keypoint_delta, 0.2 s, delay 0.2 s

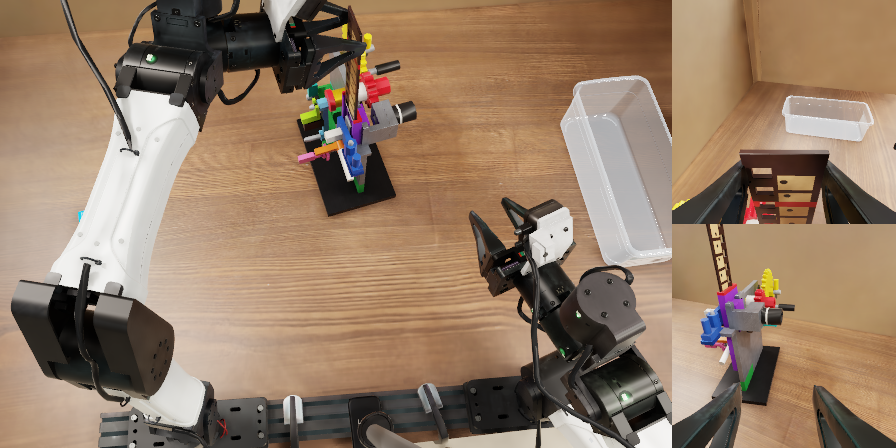R 195 651 273, -41 14 90, 91 1 42, 45. L 11 502 434, 93 22 30, 30 1 -95, 43. Camera 891, -1 93 37, 100 1 0

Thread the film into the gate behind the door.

R500500500496500498504500502 L500504500497500509503501489
